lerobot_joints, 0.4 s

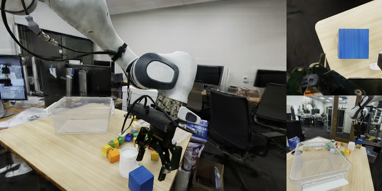R joints -29 35 -14 -96 0 114 -28, 427 -421 105, -33 7 -94, 23 97 0, 88. Camera 133 -591 412, 79 56 -24, 59 -81 6
{"j1.pos": -29.1, "j2.pos": 35.4, "j3.pos": -13.9, "j4.pos": -96.1, "j5.pos": -0.4, "j6.pos": 113.9, "j7.pos": -27.8, "grip.pos": 100}

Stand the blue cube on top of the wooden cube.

{"j1.pos": -28.7, "j2.pos": 33.0, "j3.pos": -14.1, "j4.pos": -90.3, "j5.pos": -0.6, "j6.pos": 104.8, "j7.pos": -27.6, "grip.pos": 100}
